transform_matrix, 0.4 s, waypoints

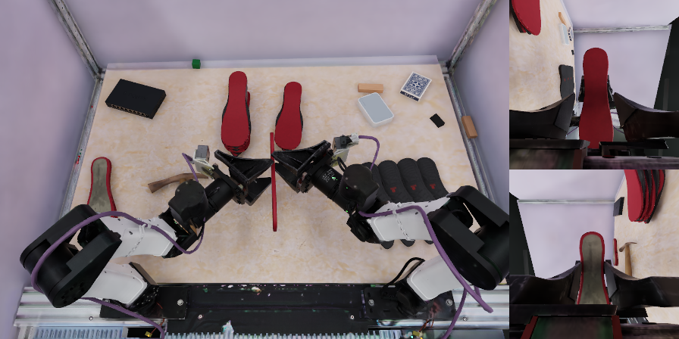R 279 -12 201, 70 71 0, 0 0 -100, 49. L 250 20 199, 71 -70 0, -1 -1 100, 82. Camera -165 15 956, 49 3 -87, 1 -100 -3
right matrix: 0.711 0.003 0.703 0.279 -0.703 0.000 0.711 -0.012 0.002 -1.000 0.002 0.201; gripper: 0.049
left matrix: 0.702 -0.010 0.712 0.250 0.712 -0.009 -0.702 0.020 0.013 1.000 0.000 0.199; gripper: 0.082

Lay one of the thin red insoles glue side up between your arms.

right matrix: 0.704 0.006 0.710 0.282 -0.707 -0.098 0.701 -0.032 0.074 -0.995 -0.065 0.194; gripper: 0.030
left matrix: 0.717 0.032 0.697 0.252 0.696 -0.100 -0.711 0.077 0.047 0.994 -0.094 0.193
